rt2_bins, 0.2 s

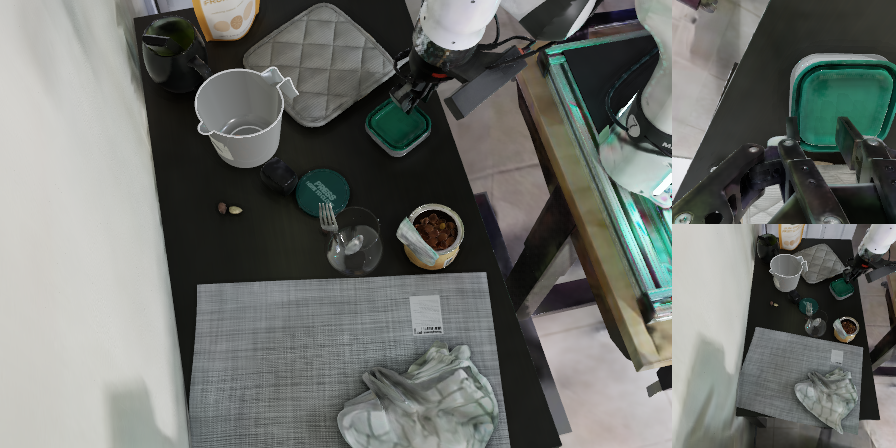R 346 -146 81, 10 -15 -98, 87 50 2, 34. Camera 607 496 1039, -9 -42 -90, -98 20 0

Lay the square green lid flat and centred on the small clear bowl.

0 127 128 157 127 128 127 78
